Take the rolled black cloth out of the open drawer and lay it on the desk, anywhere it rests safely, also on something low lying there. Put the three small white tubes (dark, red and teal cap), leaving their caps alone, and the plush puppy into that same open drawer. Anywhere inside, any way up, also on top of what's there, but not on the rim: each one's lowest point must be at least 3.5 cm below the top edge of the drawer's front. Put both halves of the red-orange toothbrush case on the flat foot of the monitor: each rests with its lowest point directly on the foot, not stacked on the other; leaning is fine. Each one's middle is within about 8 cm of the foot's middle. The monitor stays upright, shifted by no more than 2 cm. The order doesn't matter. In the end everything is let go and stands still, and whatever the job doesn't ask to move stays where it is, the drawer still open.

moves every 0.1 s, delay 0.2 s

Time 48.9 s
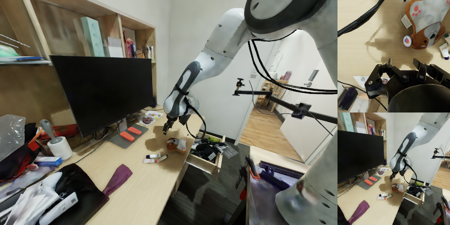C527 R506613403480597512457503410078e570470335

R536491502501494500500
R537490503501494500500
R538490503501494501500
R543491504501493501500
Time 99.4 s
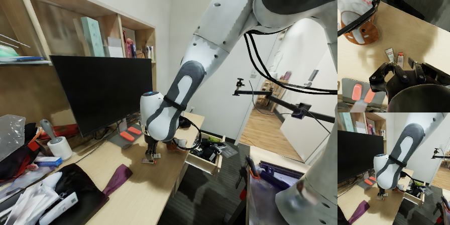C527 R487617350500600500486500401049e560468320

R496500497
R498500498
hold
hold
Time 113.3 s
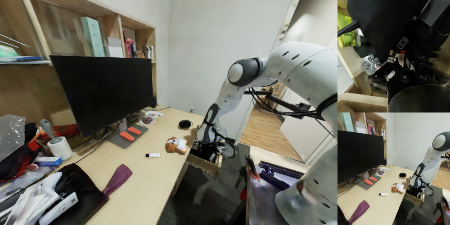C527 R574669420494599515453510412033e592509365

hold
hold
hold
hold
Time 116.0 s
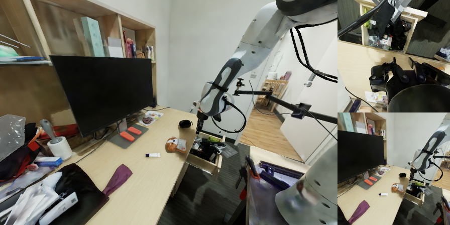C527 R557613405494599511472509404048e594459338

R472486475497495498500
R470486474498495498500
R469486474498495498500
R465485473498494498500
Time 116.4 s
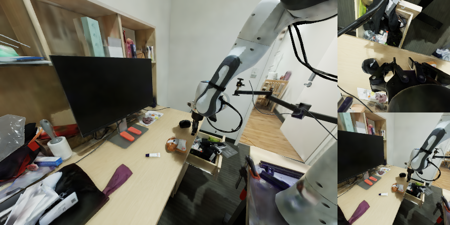C527 R548611399494599509477507403048e590458334

R472487477498495498500
R470486477497495497500
R468486478497495497500
R463485476498494497500
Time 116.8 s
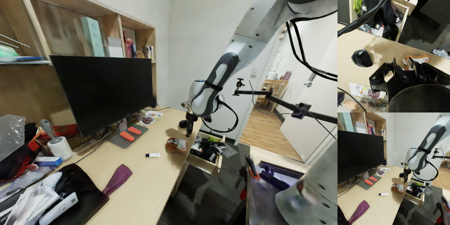C527 R538609392495600508483507402048e587457331

R470486481498495498500
R469487479498495498500
R468487479498495498500
R463486476498494497500
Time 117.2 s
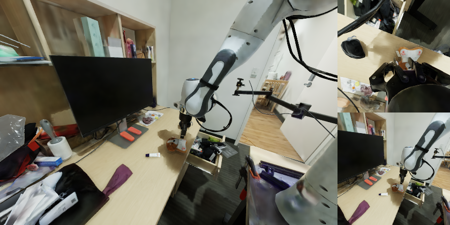C527 R528607386496600506488505401048e584457329

R470487480498495498500
R468488479498495498500
R467488479498495498500
R463488477498494497500
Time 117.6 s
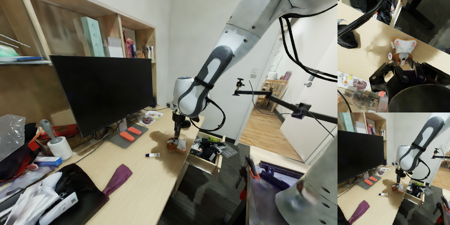C527 R518605380496600505493505400048e581457326

R469490481498495497500
R467491480498495497500
R465492479497495498500
R460493477497494498500
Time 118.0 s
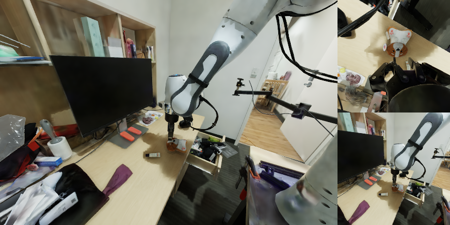C527 R509603375497600504498504400048e578457324

R467495481497495498500
R465500480497494497500
R464505479497494497500
R459508477497493497500
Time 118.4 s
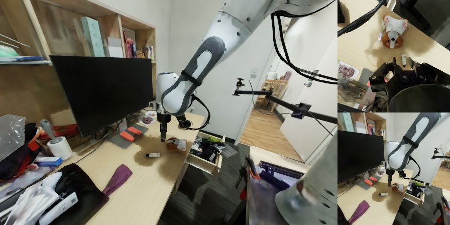C527 R499600369497600503503503400048e576457323

R467508482497494498500
R476517487498496498500
R485524492498498498500
R490528495
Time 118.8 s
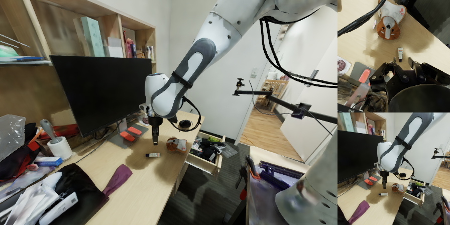C527 R488602363499600501510501401048e570461323

R491528496
R490524498
R490516499
R491512500
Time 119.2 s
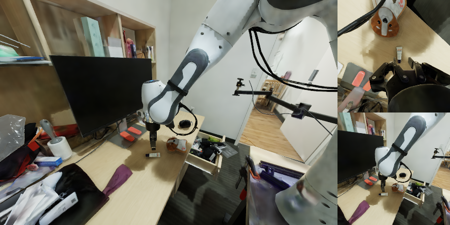C527 R487609361501600500511500401048e566466326

R493510500
R494509500
R495510500
R495511500
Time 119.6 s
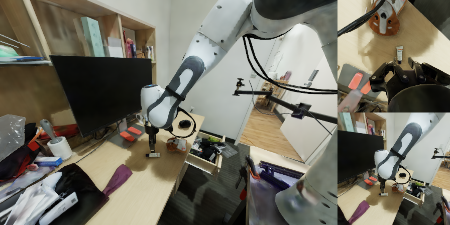C527 R486613361501600499511499401048e564469327

R495511500
R495508500
R495505500
R495502500
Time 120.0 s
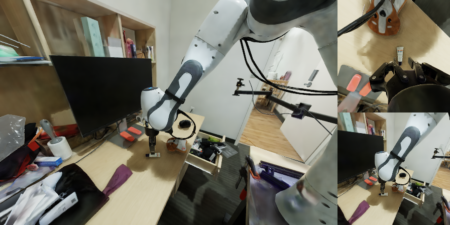C527 R486616361501600499511499401048e563470328

R495500500
R496500499
R498500499
hold
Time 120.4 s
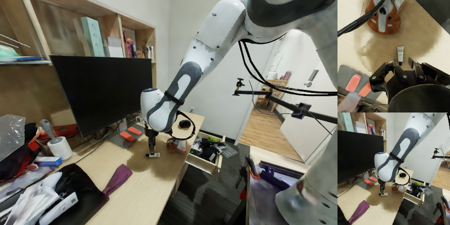C527 R485617361501600500511500401048e562471328

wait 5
R501507499500499500500
R502515500500497500500
R502521500500497500500
R502525500500496500500
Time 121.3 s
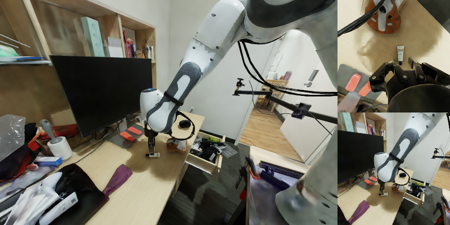C527 R484617361500600500511500401048e562472328

R501522501500497500500
R499518502500497500500
R499513503
R498509503
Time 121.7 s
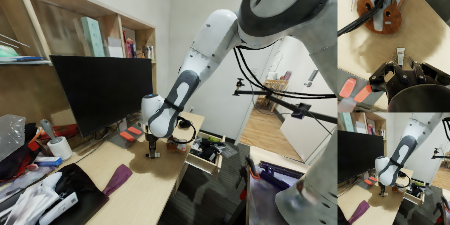C527 R485624360500600499512499401048e560475329

R499506502
R499505502
R499504502
R500503502
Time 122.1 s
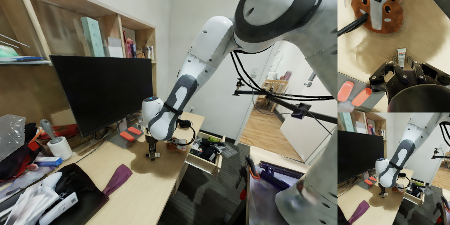C527 R485627360500600499512499401048e559478330

R500503501501497500460
R500503501501497500460
R501504500500498500460
R502505499500498499466
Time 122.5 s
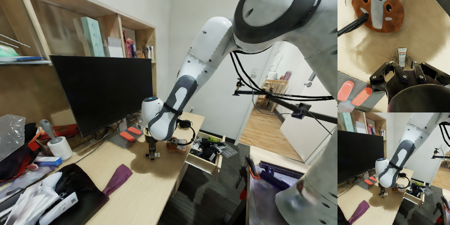C527 R485627361500600499512499401045e558478330

R505503499500498499476
R505503499500498499481
R505503499500498499481
R505503499500498499481
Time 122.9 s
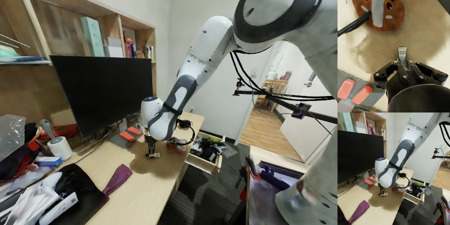C527 R484626361499600500513500401019e559477330

R505503499
R505503499
R505503499
R505503499
R505497499
R505490499
R505478499
R505466499
R506461499
R508459497
R511468494
R512478493498499498490
R513486492497499498490
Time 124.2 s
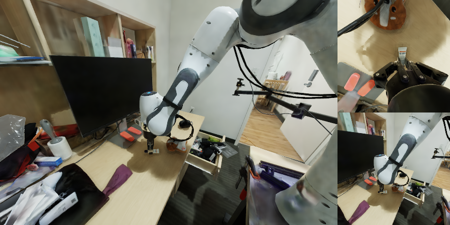C527 R482620362499600502514502401019e560474328

R512490492497499498490
R511490493497499499490
R510490493497499499490
R509490495
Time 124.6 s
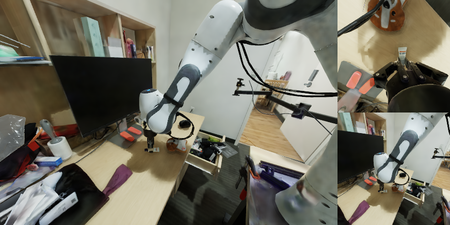C527 R483618362499600502514503401019e561472328

R506491496
R503494497
R501498498
hold
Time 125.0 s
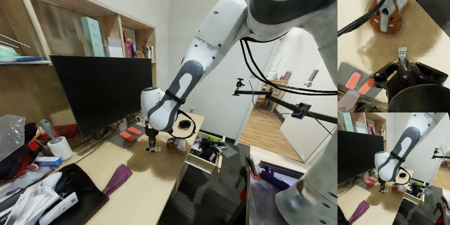C527 R485616361500600500515500401019e563470328

R499502500
R498502501
R498502502
R498502502
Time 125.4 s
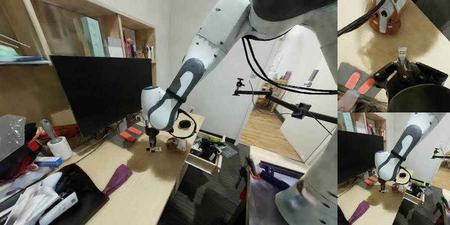C527 R486614360500600500515500401019e564469327

R498502502
R498502502
R498502502
R498502502
R498492502500502500490
R498483502501503501490
R503463504502507502490
R509444505502509502490
R525448510503511502490
R539460513503512501490
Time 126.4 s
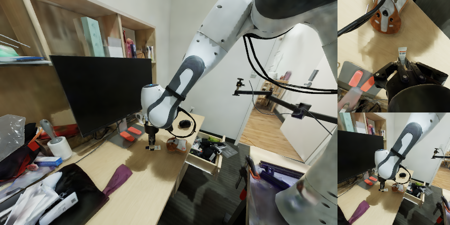C527 R484611362498600500512500401019e565467326

R550475515502512501490
R542488509501509500490
R540497511502508501490
R538502513503508502490
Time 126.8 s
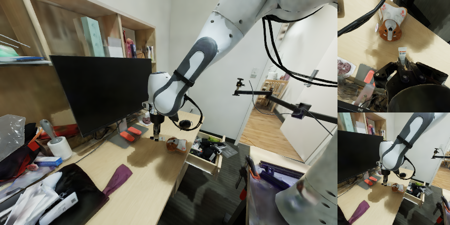C527 R492600367497600502503502400019e573460323

R541505516503508503490
R535503513503507503490
R536502514503507503490
R537501516503506503490
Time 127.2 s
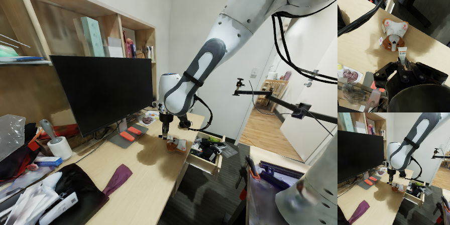C527 R503602372497600503496503400019e577457324

R541501518503506503490
R534499514502505502490
R535500515502505502490
R535500516503505502490
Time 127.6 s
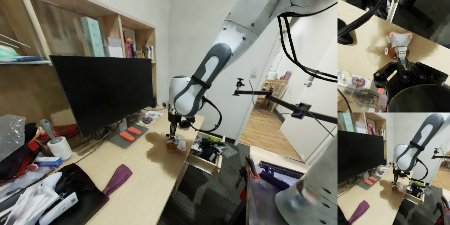C527 R512604377495600505490504401019e580457325

R539502518503506503490
R533501514503505502490
R534501515503505502490
R535501516503505503490
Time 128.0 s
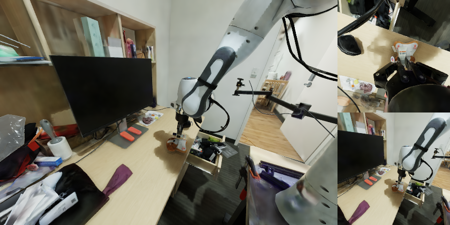C527 R524606383494600506483505402019e583456327

R538502519503505503490
R532501515503504502490
R533503516503505502490
R533504517503505502490
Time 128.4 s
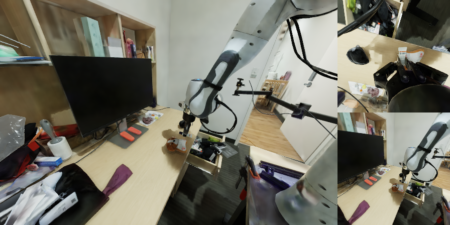C527 R535608389493599508477506403019e586456330

R537506519503506503490
R530505516502504503490
R532507517502505503490
R532509518502505503490
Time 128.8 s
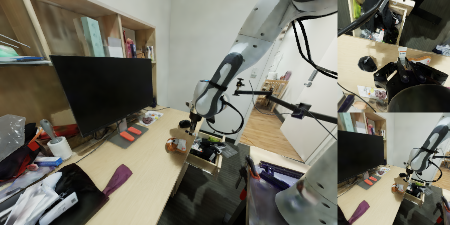C527 R545609395492599510471508405019e590456332

R533510520503505503490
R525509515502504503490
R526510516502504503490
R527510517502505503490
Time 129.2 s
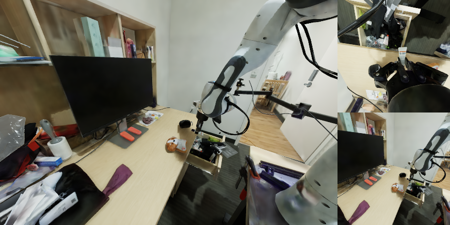C527 R557611401492599512466509406019e595457335

R531511521502505503490
R524509518502504503490
R523514520502505503490
R522519522503505503490
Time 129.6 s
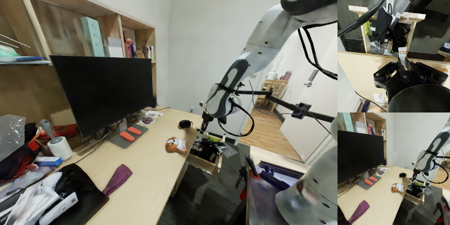C527 R567614405491599513461509409019e599459339

R524524524503506503490
R518522520503505503490
R511531518502503502490
R504539517
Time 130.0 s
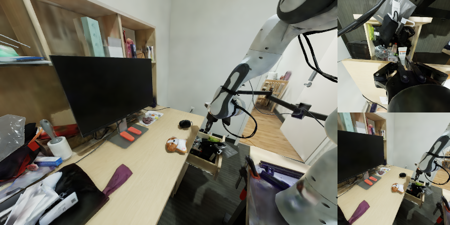C527 R576618410491598515455510411019e603463344

R501546517
R499539514
R497543514
R493545514
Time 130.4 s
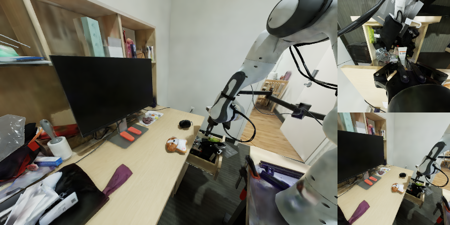C527 R579627413490598516452509412019e605470351

R491549515
R491541513
R489543514
R488545515
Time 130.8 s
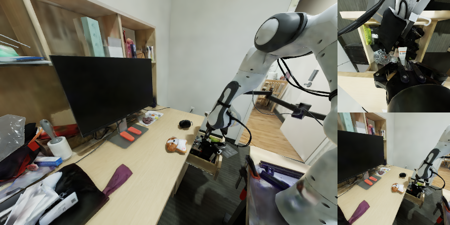C527 R579638415489598515452508413019e604480357

R488547516
R489540514
R491538513
R492533512
